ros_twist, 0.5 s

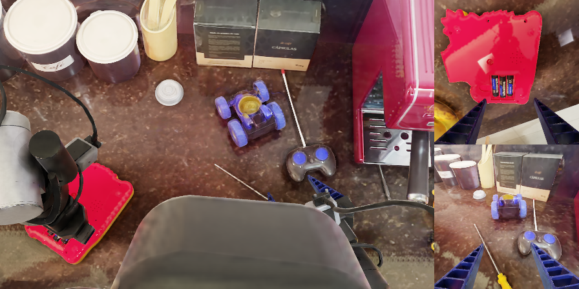R 304 -121 69, 83 44 -35, 47 -88 0, 74. L 217 250 77, 0 0 -100, -46 -89 0, 74. Camera 61 -13 931, 34 2 -94, 7 -100 0

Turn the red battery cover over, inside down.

right_twist: {linear: {x: 0.000, y: 0.000, z: 0.000}, angular: {x: 0.00, y: 0.00, z: 0.00}}
right_gripper: {position: 0.075}
left_twist: {linear: {x: -0.029, y: -0.024, z: -0.006}, angular: {x: -0.15, y: 0.27, z: 0.24}}
left_gripper: {position: 0.075}
